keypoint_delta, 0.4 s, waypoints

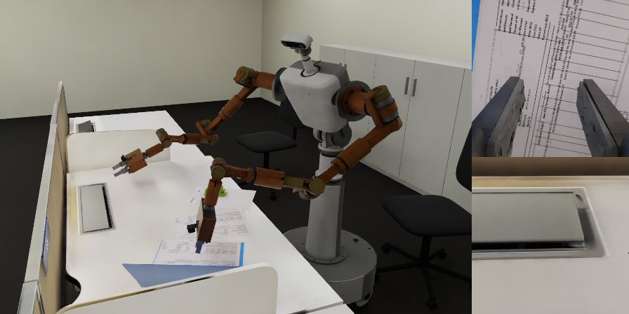R -588 776 1925, -87 40 -30, -33 -1 94, 83. L -129 791 1261, -25 97 -4, -11 1 99, 25. Base. Camera 858, 0 34 94, 100 0 0

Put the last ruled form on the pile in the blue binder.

R500500500501500496499500504 L535531655497500504504501496
